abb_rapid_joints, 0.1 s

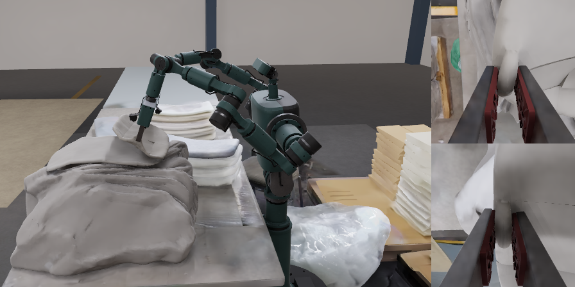R joints 35 95 126 36 -37 70 -151, 568 -159 406, 33 0 -94, 3 100 1, 9. L joints -51 79 26 -56 -123 89 -36, 565 271 477, 33 -1 -94, -4 -100 0, 10. Camera 441 1714 971, -10 -93 -34, -99 11 0
T_ROB_R: MoveAbsJ [34.7,95.2,126.2,36.0,-37.4,70.3,-151.5], vmax, fine, tool0;
T_ROB_R: g_MoveTo 9.0;
T_ROB_L: MoveAbsJ [-51.3,78.6,26.1,-55.7,-122.9,88.6,-36.0], vmax, fine, tool0;
T_ROB_L: g_MoveTo 10.1;

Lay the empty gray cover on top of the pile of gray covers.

T_ROB_R: MoveAbsJ [32.1,95.2,128.4,34.8,-40.8,70.0,-151.0], vmax, fine, tool0;
T_ROB_R: g_MoveTo 0.0;
T_ROB_L: MoveAbsJ [-49.7,79.9,26.7,-53.5,-122.7,87.8,-35.1], vmax, fine, tool0;
T_ROB_L: g_MoveTo 0.5;
